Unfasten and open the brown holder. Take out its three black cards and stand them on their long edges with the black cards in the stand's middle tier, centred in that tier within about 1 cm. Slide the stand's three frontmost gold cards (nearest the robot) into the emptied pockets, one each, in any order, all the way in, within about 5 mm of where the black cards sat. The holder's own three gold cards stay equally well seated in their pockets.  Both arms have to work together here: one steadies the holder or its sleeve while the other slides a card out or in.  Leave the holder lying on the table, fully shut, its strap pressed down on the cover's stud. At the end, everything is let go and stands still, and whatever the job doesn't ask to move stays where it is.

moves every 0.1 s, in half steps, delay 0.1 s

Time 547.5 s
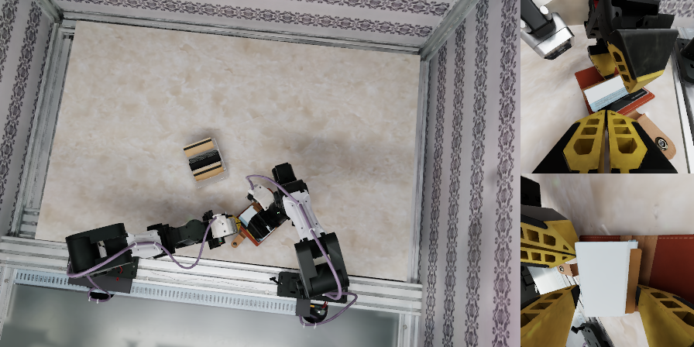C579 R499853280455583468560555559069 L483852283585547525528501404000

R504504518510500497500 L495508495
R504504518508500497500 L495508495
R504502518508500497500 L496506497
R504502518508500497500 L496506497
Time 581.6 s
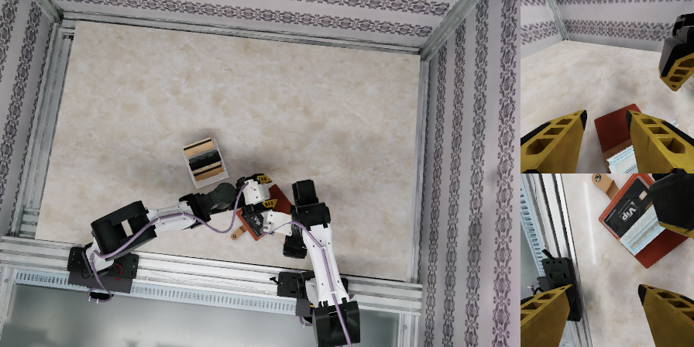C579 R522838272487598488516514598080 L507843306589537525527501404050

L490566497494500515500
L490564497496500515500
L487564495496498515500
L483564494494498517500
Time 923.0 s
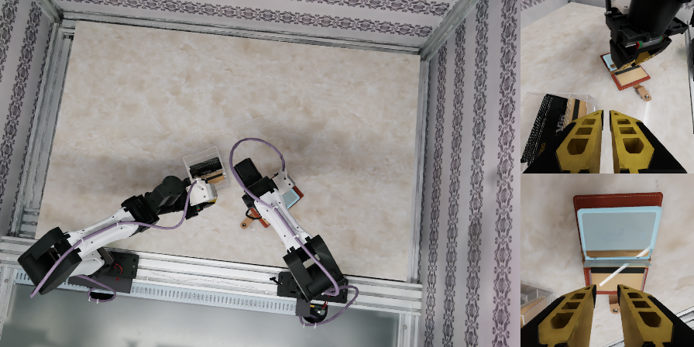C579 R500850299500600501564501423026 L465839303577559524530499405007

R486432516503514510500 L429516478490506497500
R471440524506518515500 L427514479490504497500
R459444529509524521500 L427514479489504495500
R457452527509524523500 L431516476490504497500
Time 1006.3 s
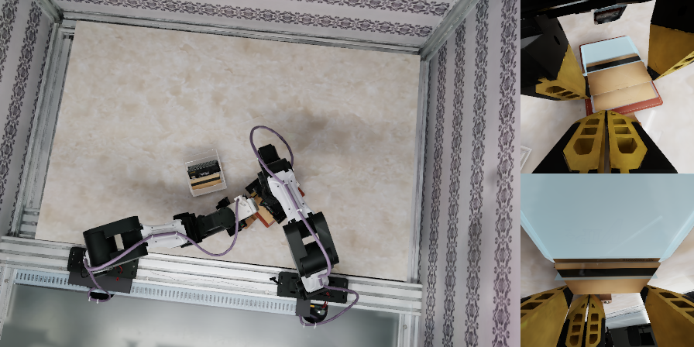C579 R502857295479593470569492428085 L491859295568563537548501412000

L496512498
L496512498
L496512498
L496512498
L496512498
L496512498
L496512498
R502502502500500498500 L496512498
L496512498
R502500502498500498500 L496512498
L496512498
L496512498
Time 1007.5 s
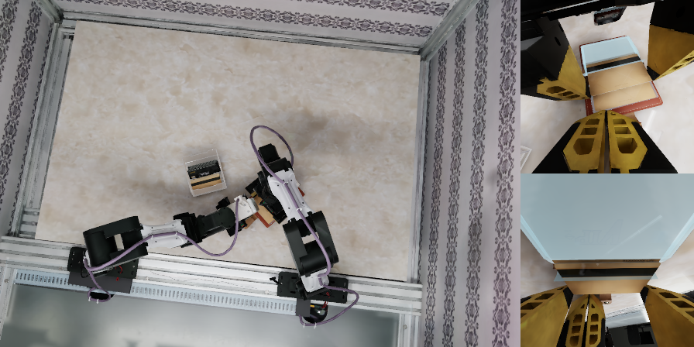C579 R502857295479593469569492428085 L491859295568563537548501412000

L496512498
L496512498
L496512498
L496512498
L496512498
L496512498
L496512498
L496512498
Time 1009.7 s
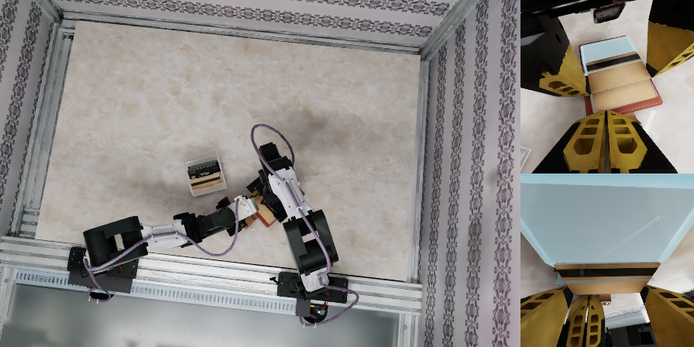C579 R503857295480593469569491428085 L491859295568563537548501412000

R507500511 L496512498
R510500513 L494512499
R510502515 L494512499
R512502517 L496512498
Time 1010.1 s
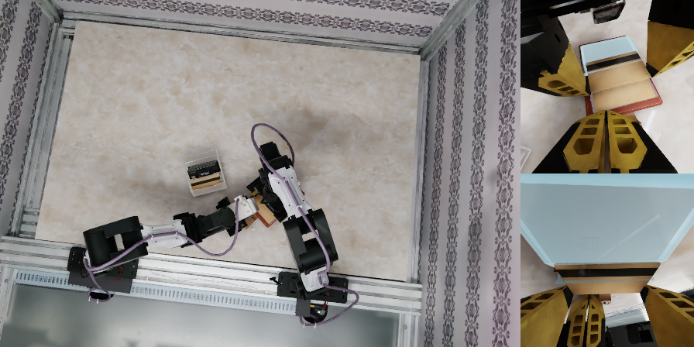C579 R503857295479592468569490428085 L491859295568563537548501412000

R512502515 L496512498
R512502515 L496512498
R512502515 L496512498
R512502515 L496512498
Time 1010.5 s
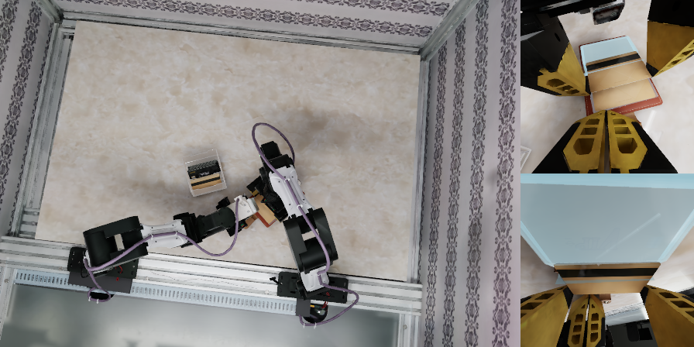C579 R503857295479592467569490428085 L491859295568563537548501412000

R512502515 L494512499
R512502515506500497500 L496512498
R510502515505502495500 L496512498
R510502515505502495500 L496512498
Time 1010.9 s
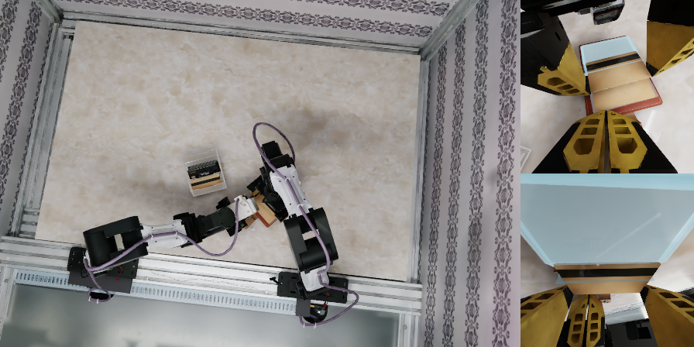C579 R503856295478592466569490428085 L491859295568563537548501412000

R510502515505502495500 L496512498
R510502515505502495500 L496512498
R510502515507502495500 L496512498
R510502515507502495500 L494512499
R510502515509502495500 L494512499
R510502515509502495500 L494512499
R510502515509502495500 L496512498
R510502515509502495500 L496512498
R510502515507502495500 L496512498
R510502515507500495500 L496512498
R510502515509500495500 L496512498
R510502515509500495500 L496512498
R510502513507500495500 L494512499
R510502513509502495500 L494512499
R508502513509502495500 L496512498
R508502513509500495500 L496512498
R507502511511502495500 L496512498
R505502511511502495500 L496512498
R505502511511502495500 L494512499
R507500509511502495500 L496512498
R507500509511502495500 L496512498
R507500507509502495500 L496512498
R507500507509502495500 L494512499
R505500505510502497500 L494512499
L496512498
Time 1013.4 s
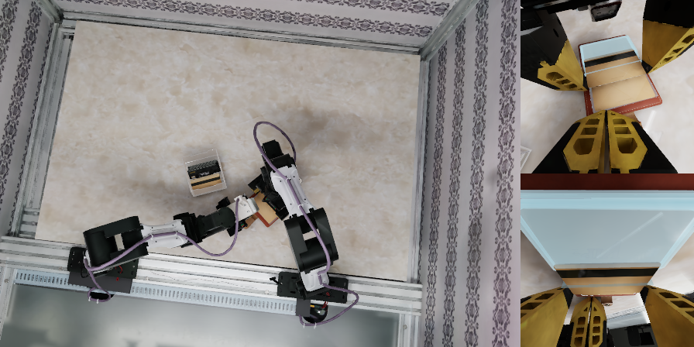C579 R504857297480593470568492428085 L491859295568563537548501412000

R495498495 L496512498
R495496495 L496512498
R495496495 L494512499
R495496495 L494512499
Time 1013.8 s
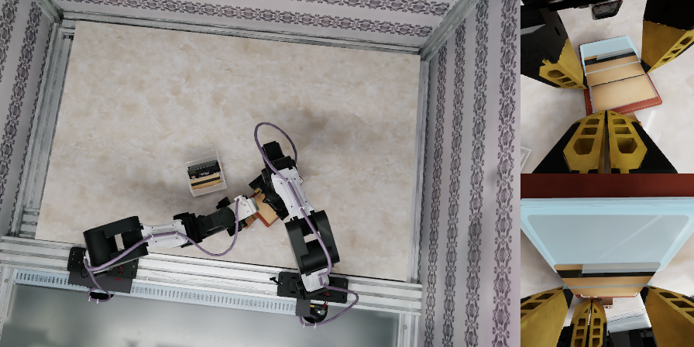C579 R505857298480594472568493427085 L491859295568563537548501412000

R495496495 L494512499
R497496494 L496512497
R497496494 L496512497
R498496496 L494512499
R498498496 L494512499
R498498496 L494512499
R500498496 L494512497
R500498496 L494512499
R498498496 L494512499
R498498496 L494512499
R500498496 L494512499
R500498496 L494512499
R500498496 L494512499
R498498496 L496512497
R498498496 L496512497
R500498498 L494512499
R502498500496498500500 L494512499
R504498500 L494512499
R504498502 L496512497
R504498502494498501500 L494512499
R506496503494498503500 L494512499
R509496505494498503500 L494512499
R509498507494500501500 L494512497
R505500509 L494512499
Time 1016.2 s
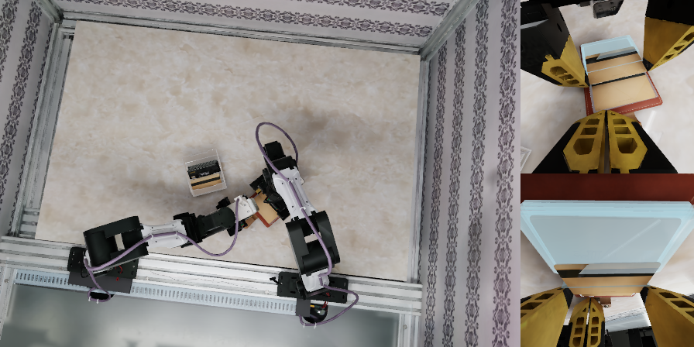C579 R506857297480594472568493427085 L491859295568563537548501412000

R503500510 L494512499
R503502510 L494512499
R501504508 L494512497
R501504508 L494512497
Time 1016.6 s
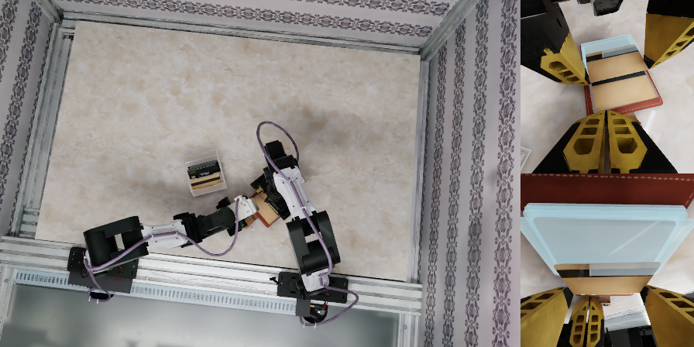C579 R506856297480594471568492427085 L491859295568563537548501412000

R501506508 L494512499
R500508504 L494512499
R498506500 L494512499
R498504498 L494512497
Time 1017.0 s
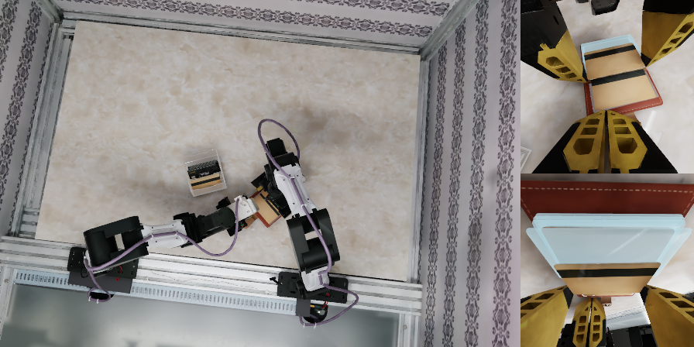C579 R506856299480593471568492427085 L491859295568563537548501412000

R498502498 L494512499
R498502498 L494512499
L494512499
L494512497
L494512497
L494512499
L494512499
R500500500498500502500 L494512499
R500498502 L494512497
R500498504497500504500 L494512497
R502496504 L494512499
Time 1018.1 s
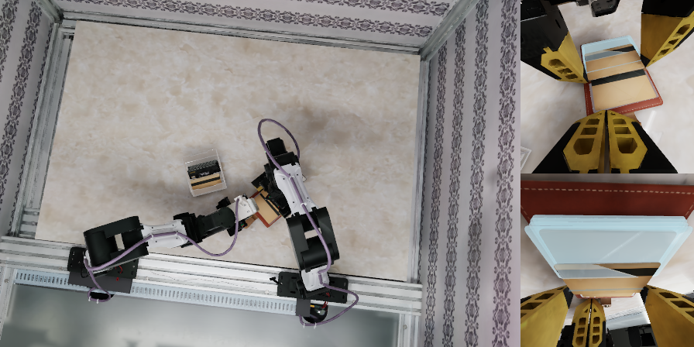C579 R507857299480593470568491427085 L491859295568563537548501412000

R503494506 L494512499
R505494505 L494512499
R507494507 L494512497
R507494509 L494512497
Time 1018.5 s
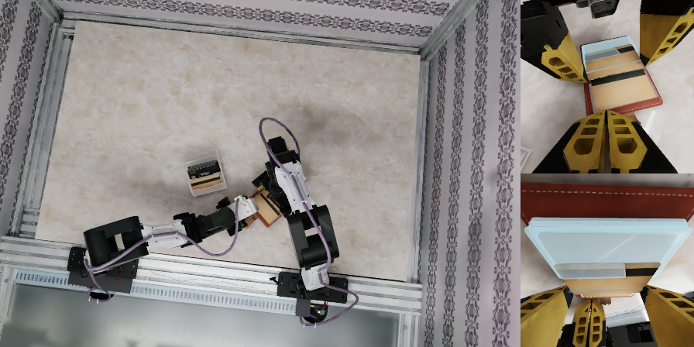C579 R507857299479592468568491428085 L491859295568563538548501412000

R509496509 L494512499
R509496509 L494512499
R507496507 L494512499
R505496505 L494512497
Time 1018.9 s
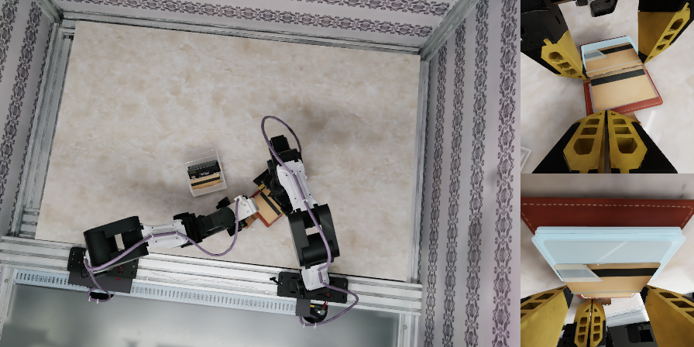C579 R508857300478592468568491428085 L491859295568563538548501412000

R502496504 L494512499
R502496504 L494512499
R502496504 L494512499
R502496504 L494512497
R502498504 L494512497
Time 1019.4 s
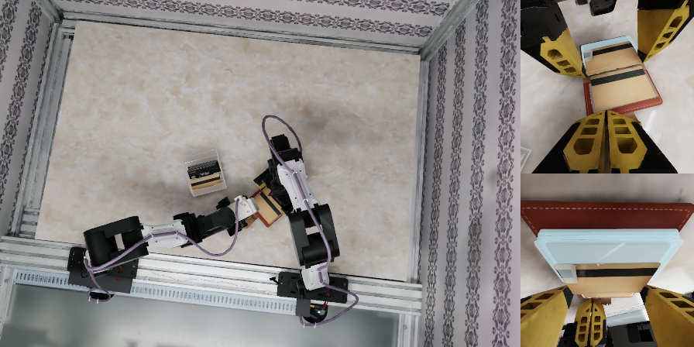C579 R508856300478592468568491428085 L491859295568563538548501412000

L494512499
L494512499
L494512499
L494512497
R502500502 L494512499
R504500503 L494512499
R505500505 L494512499
R505502505 L494512497
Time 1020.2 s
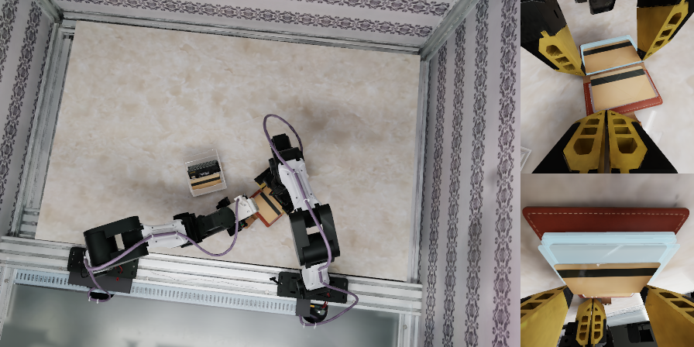C579 R508856301478592468568492427085 L491859295568563538548501412000

R507502505 L494512497
R507500507 L494512499
R509500507 L494512499
R509500509 L494512499
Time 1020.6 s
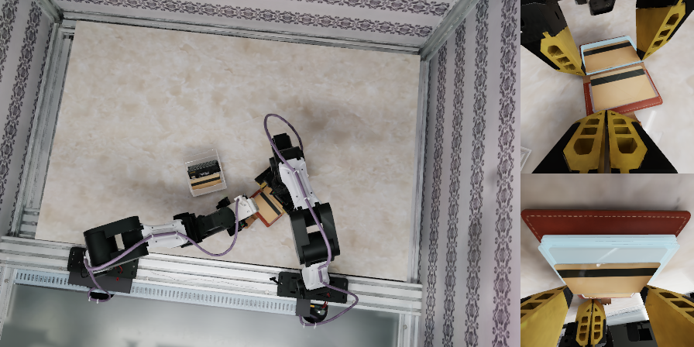C579 R509856301477592468569491428085 L491859295568563538548501412000

R509500509 L494512497
R509500509 L494512497
R509500509 L494512499
R509500509 L494512499
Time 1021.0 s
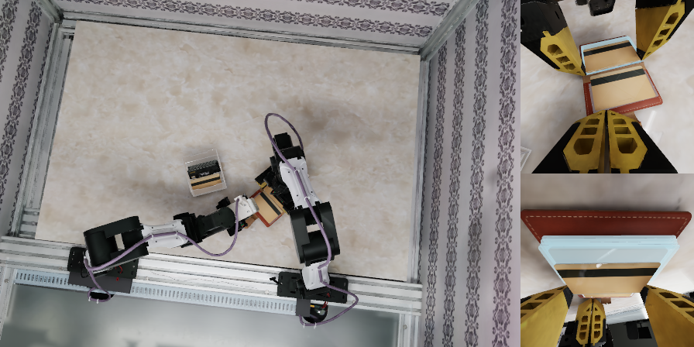C579 R509856301477591467569492428085 L491859295568563538548501412000

R507500509 L494512499
R507500509 L494512497
R507500507 L494512497
R507502507 L494512499
R507502507 L494512499
R507502507 L494512499
R505502507 L494512497
R503502506 L494512497
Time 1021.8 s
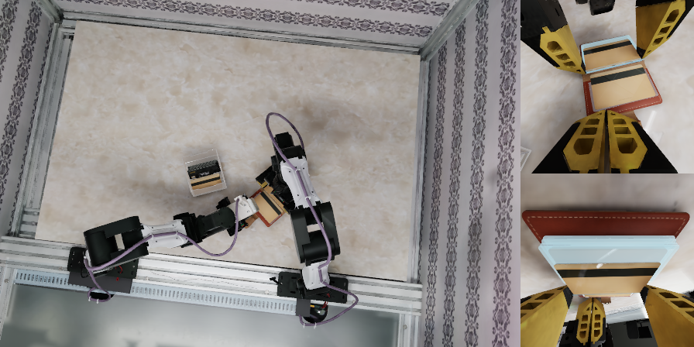C579 R509856301476591467569492428085 L491859295568563538548501412000

R503502506 L494512499
R503502506 L494510499
R500502504 L494510499
R498502500 L494510497
L494510499
L494510499
L494512499
L494510497
L494510497
L494510499
L494510499
L494510499
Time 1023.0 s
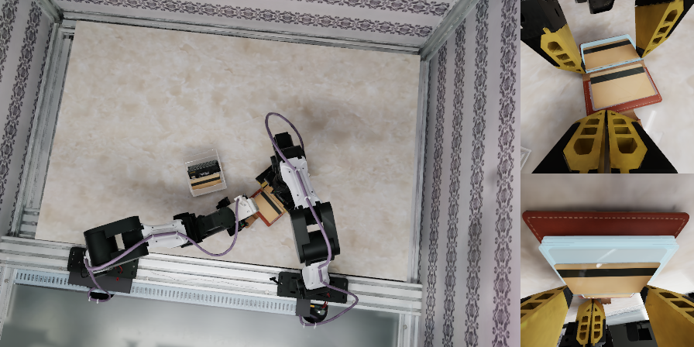C579 R510857302478592469569491428085 L491859295568563538548501412000

R491498489495500507500 L498506498
R491498489495500507500 L498506498
R491496489495500507514 L498506498
R491498489497500506509 L496506498
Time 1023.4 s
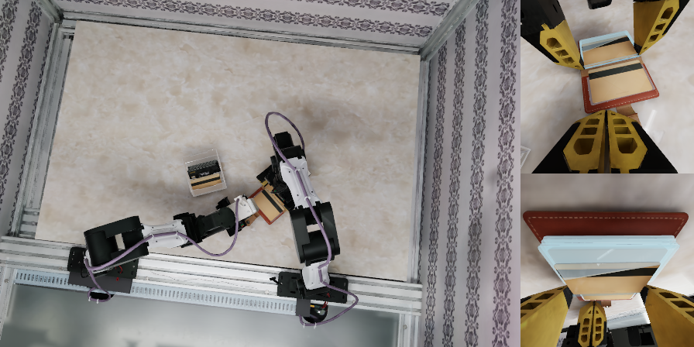C579 R510857303479593470568491427085 L491859295567564537548501412000

R493498489497500506506 L496506498
R494496485495498505500 L496506498
R494494487495498505500 L496506498
R495494489495498505500 L496506498
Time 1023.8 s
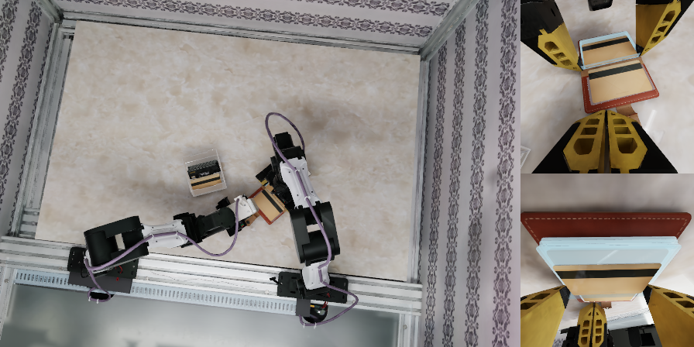C579 R510857303479593470568492427092 L491859295567564537548501412000

R495494491497498504500 L496506500
R497494490 L496508500
R499494490 L496506498
R499496490 L498506498
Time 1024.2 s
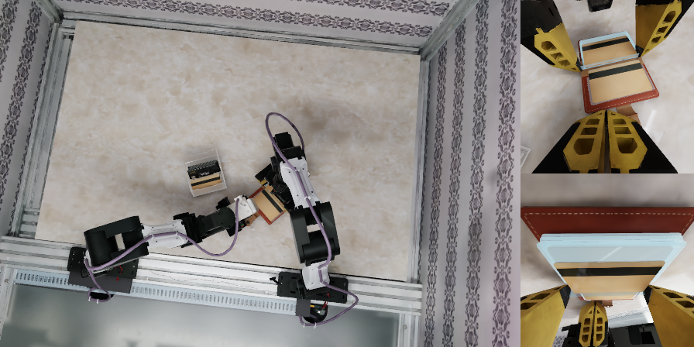C579 R509857303477593470568493427092 L491859295567564537548501412000

R501498492 L498506498
R501500492 L498506498
R501500494 L496506498
L496506498
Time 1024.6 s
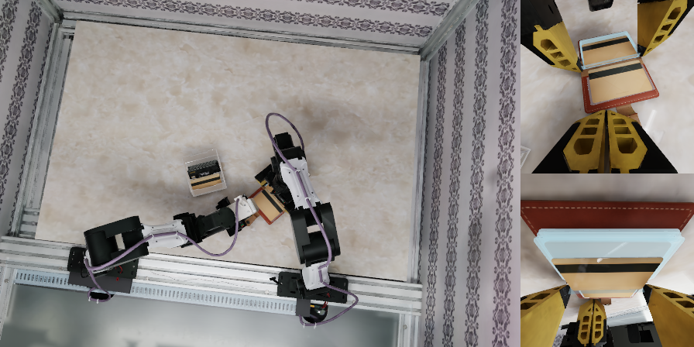C579 R509857302477592469568492427092 L491859295567564537548501412000

L496506500
L496506498
L496506498
R496498497503500496500 L498506498
R491498493507500491500 L496506498
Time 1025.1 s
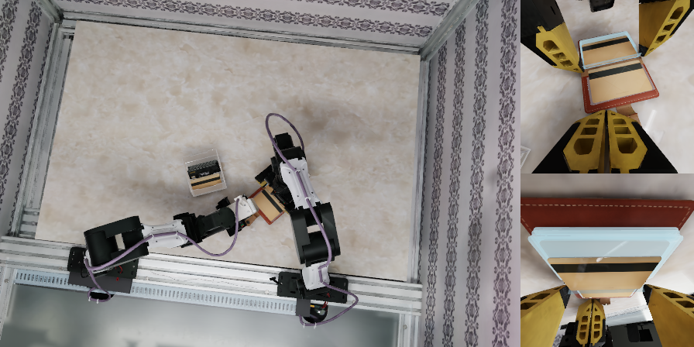C579 R509857301477592468568492428092 L491859295567564537548501412000

R491498493509500489500 L496506498
R490500497518500482500 L496506498
R490504503523502477500 L496506500
R497506512524504479500 L496506500
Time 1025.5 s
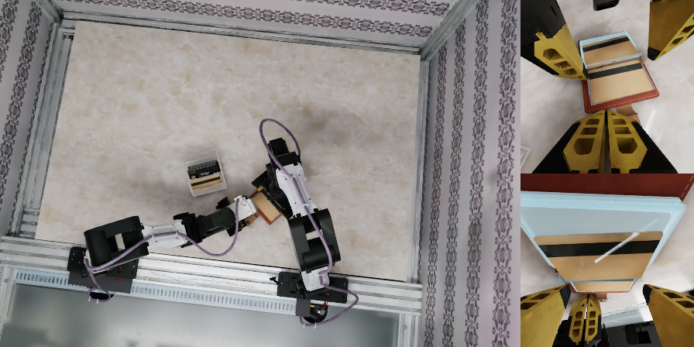C579 R507855297481593469570491429092 L491859295567564537548501412000

R499508524533504474500 L496506498
R501510528541504469500 L498506498
R501510528535504474500 L498506498
R500506536528506483500 L496506498
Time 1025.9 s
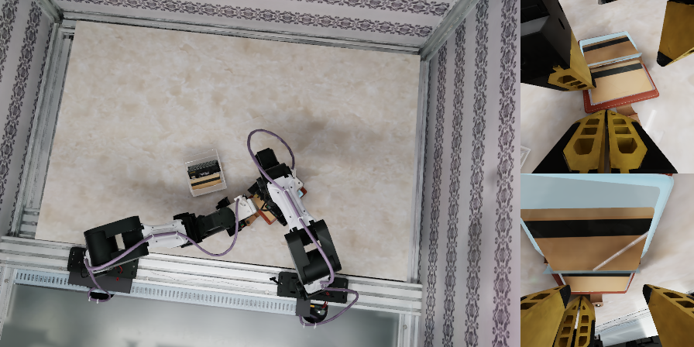C579 R506855294492597477571490430092 L491859295567564537548501412000

R505506544521508489500 L498506498
R505508538517508492500 L498506498
R504506536515506494500 L496506498
R502506534515506494500 L496506500
